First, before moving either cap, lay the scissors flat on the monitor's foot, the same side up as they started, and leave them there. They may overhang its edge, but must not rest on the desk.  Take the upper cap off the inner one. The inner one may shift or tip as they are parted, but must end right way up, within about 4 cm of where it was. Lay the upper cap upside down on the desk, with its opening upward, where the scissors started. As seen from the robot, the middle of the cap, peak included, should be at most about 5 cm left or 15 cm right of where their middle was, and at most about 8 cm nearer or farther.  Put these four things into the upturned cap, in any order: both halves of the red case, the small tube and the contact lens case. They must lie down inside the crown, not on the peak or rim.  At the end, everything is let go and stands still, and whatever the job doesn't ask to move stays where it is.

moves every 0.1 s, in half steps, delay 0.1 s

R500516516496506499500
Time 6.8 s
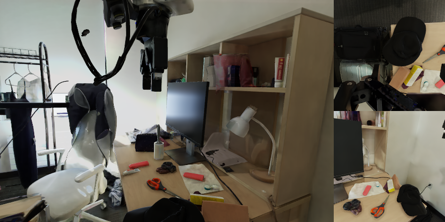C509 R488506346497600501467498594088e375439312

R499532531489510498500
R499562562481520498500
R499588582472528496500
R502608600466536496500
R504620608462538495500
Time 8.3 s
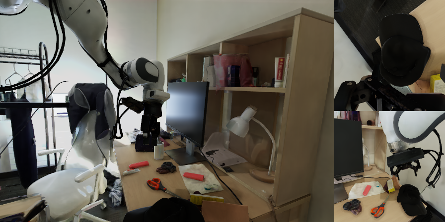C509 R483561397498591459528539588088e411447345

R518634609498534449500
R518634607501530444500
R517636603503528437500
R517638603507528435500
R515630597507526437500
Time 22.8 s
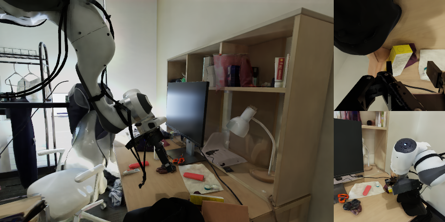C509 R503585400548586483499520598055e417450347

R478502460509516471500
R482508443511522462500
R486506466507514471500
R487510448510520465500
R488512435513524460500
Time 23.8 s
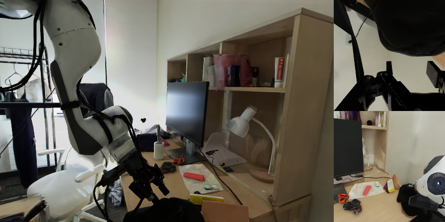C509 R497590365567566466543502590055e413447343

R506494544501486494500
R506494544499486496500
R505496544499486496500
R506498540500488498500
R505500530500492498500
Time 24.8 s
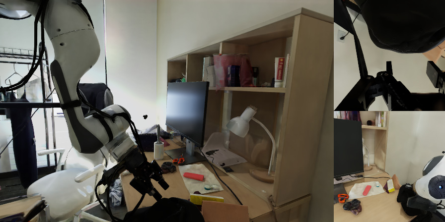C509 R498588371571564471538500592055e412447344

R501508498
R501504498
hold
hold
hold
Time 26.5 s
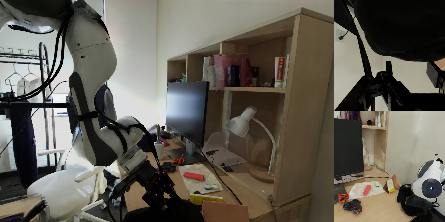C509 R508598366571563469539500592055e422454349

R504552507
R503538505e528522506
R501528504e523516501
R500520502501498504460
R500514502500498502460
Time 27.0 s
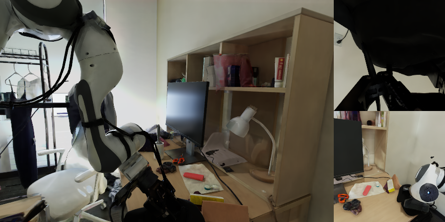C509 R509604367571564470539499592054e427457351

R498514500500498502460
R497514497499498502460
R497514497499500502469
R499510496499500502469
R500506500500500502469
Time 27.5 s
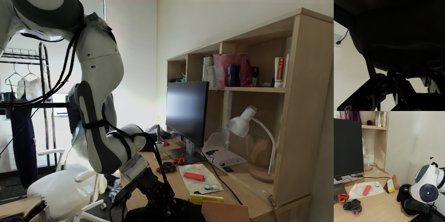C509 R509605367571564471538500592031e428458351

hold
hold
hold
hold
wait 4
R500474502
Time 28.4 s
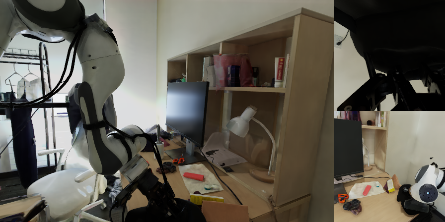C509 R509606367571565471539500592031e428458351

R500450502
R500420500
R498394499
R492376492
R487366489
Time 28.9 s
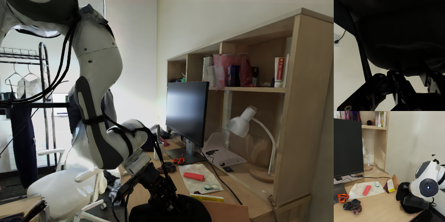C509 R511599368571565472537499593031e425455348

R483362488494498499490
R479362489489496498490
R471384501471480501490
R464406513455466501490
R458434529436452499490
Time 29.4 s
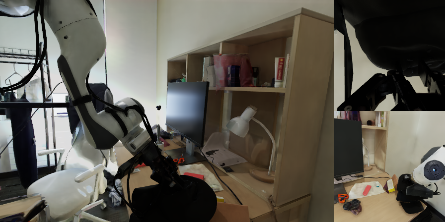C509 R511580370572563473531505595031e413446341

R456452539423442498490
R457460545417436496490
R464460548412430495490
R470460546410428493490
R472460548410428493490
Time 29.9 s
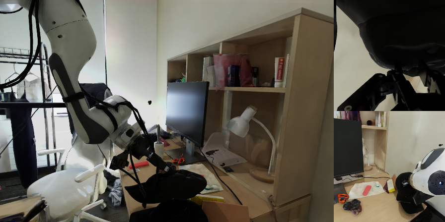C509 R505575380582553478492548587031e408445342

R473462550409430491490
R473464552409432489490
R474470554406434486490
R472476556406436484490
R472486556405440480490
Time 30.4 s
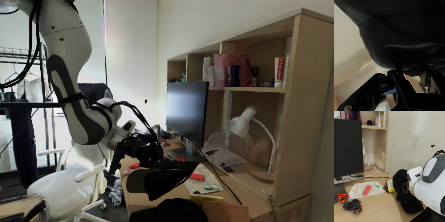C509 R501573390590543491463585538031e407445344

R473492558404442476490
R473500560402446470490
R474506562401448466490
R474514564402450460490
R477520565403452456490
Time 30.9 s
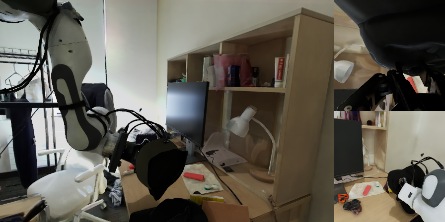C509 R496575401595530504472591470031e409449352

R477524567404454453490
R480526571406456451490
R481528573405456449490
R483526574405456449490
R484524572410458450490e508562568
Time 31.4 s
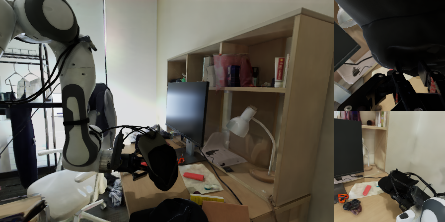C509 R490584412597514521509558419031e413459366

R484522570414458449490e502556559
R489528558429466455490
R491536547444472462490
R494542536464482472490
R497548530478488479490
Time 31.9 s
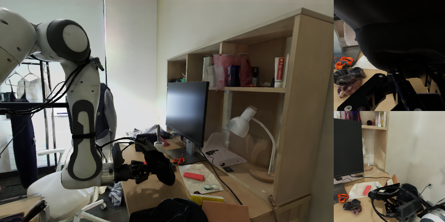C509 R487594421592509539538510408031e415470377

R501550522489492482490
R504550517496494484490
R506546515501496487490
R504542516502496489490
R503524514502498491490
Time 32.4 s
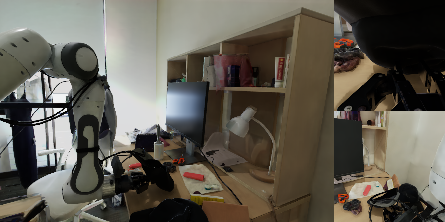C509 R486607423591507541542500409031e418482384

R501508514504498493490
R501492512504498493519
R501482512504498493519
R500478510505498495519
R500474510505498495513
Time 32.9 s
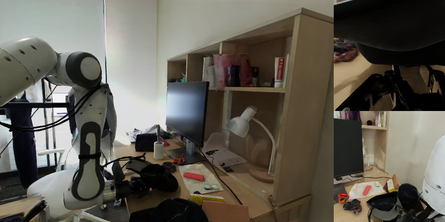C509 R487612423591507542542499409042e419488387

R500474510505498495500
R499478506505498495500
R499482502
R500488498
R501492494
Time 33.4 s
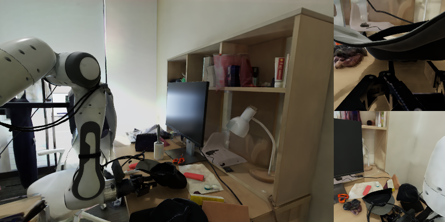C509 R487610425590504543543500410050e418488387

R501496494
R499496494
R499496494
R499498494
R499500496
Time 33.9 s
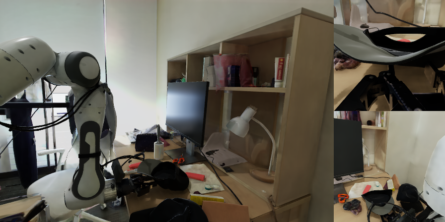C509 R487609425590503543543500410050e418487387

hold
hold
hold
hold
R491504498495504512515
R481508496491506521515
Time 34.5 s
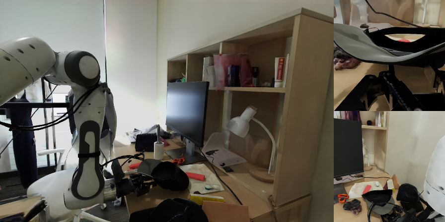C509 R486609425590504543543500410051e417486387

R464512494485510532512
R453510491482510537500
R435508487482512537500
R422508484482514535500
R407508479486516534500
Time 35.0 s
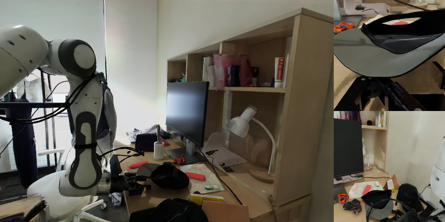C509 R479612423590523537538502407065e415478383

R396508480488518534500
R390504479490520535500
R390498479493520539500
R407476483506530540500
R428458484520542540500
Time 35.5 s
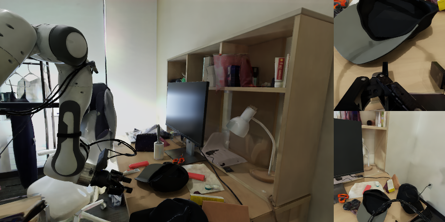C509 R459614420587544524523506403065e411468378

R460430489540558540500
R484412494556570538500
R499400496566578535500
R503394497570582534500
R504396499572584532500
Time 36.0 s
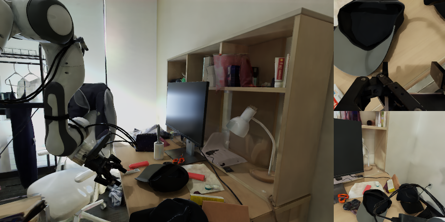C509 R453602418580560504479535409065e406456365

R504398501572586532500
R515412504570582526491
R527426510567580521491
R543450514561576514494
R552470520554572512500
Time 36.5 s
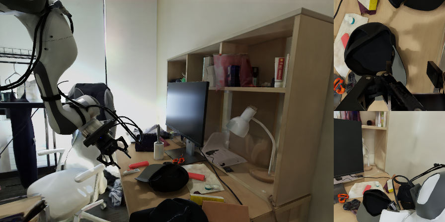C509 R455585418568573493432559456056e401446351

R570490533551570506500
R582504540547570505500
R594516547546570503500
R599528552544572504500
R603534553544572502500
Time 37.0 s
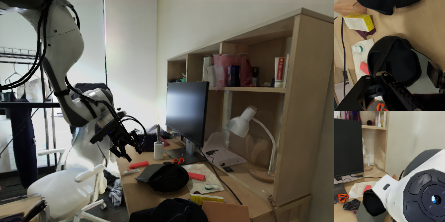C509 R467580420562577487424564512056e403446349

R604536555542572502500
R606536555541572500500
R608536554541572500500
R610534554541572500500
R609534552539572501500
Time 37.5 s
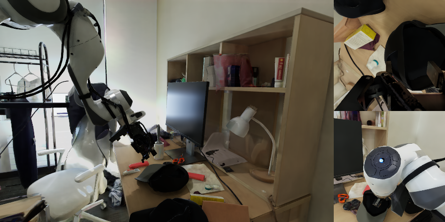C509 R484582427555582482441553562056e413452356

R609534552539574499500
R609534552539574499500
R611536549539574499500
R611536549539574499500
R612538547539574499500
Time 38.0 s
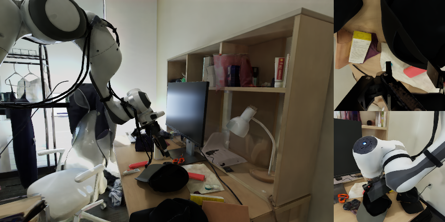C509 R502584434547587482479530593056e423461361

R612538547537574499500
R617552550537572499500
R622568555537572499500
R611602558527554500500
R601630560516536500500
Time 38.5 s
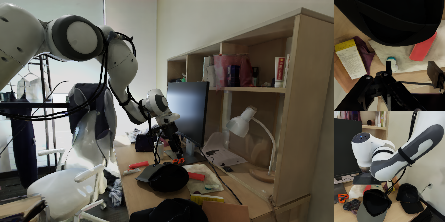C509 R520588441540591486525504597056e432473366

R576630551506520501500
R558618544500510502500
R540582529
R529548520e507570529
R520524514e499544523
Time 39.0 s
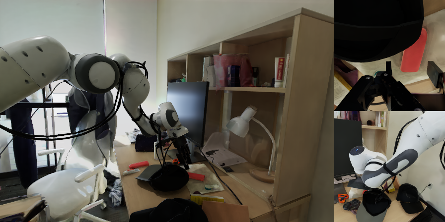C509 R530605448537592487536498593056e440491372

R514514507
R509514504494496499500
R508518498494496501500
R510518498494496501500
R508514498
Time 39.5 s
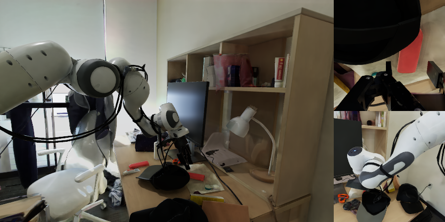C509 R531606449538592486537499593056e440495374

R506508501
hold
hold
R498496500
R498496499
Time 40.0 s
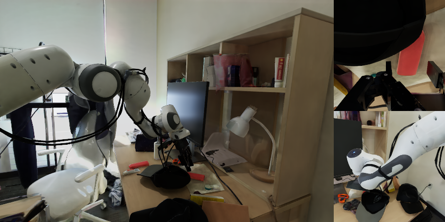C509 R532608450538592485536500593056e440498375

R497496497
R497498497
R497498497
R497498497
R497498497
R497498497
R491478498
R485460499
R464440503501494504472
R442426508502488508472
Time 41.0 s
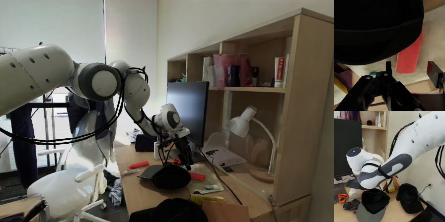C509 R532606450538591486536500593055e439496375

R404444513503470520475
R377466518503456528485
R366490516504448534500
R368504516508444533500
R394506511509454527500
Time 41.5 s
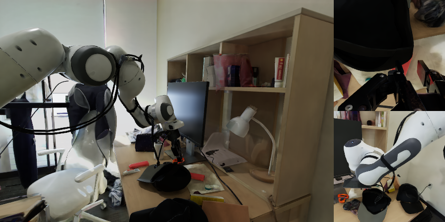C509 R516599455528596493516503599028e437485371

R417504508509462520500
R450498504507476513500
R472494503506486507500
R488492501507492502500
R493492504506496501500
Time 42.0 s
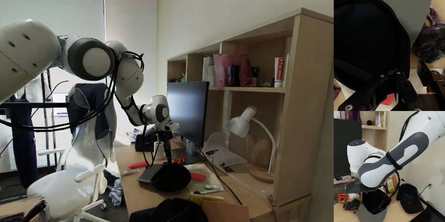C509 R504600456517598498498502600028e438481367

R495492503506496501500
R495492505506498501500
R497492503
R498494500
R498496500
